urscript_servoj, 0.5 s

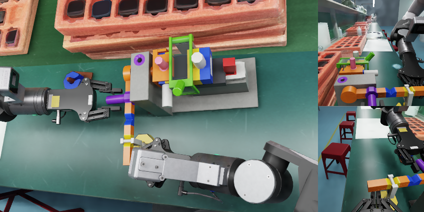R joints 2 56 -61 -123 20 1 18, 175 59 121, 10 93 -35, 99 -11 0, 1. L joints -35 72 82 -97 -51 -31 -45, 289 111 137, 7 -97 -24, -100 -7 0, 30. Camera 149 -197 696, 21 34 -92, 8 -94 -34
servoj([0.0376, 0.9778, -1.0692, -2.1425, 0.3573, 0.0219, 0.3168]) # right
rq_move(251) # right
servoj([-0.6164, 1.2480, 1.4269, -1.7002, -0.8922, -0.5447, -0.7916]) # left
rq_move(145) # left

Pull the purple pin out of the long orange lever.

servoj([-0.6157, 1.2579, 1.4265, -1.6958, -0.9002, -0.5541, -0.8043]) # left
rq_move(255) # left
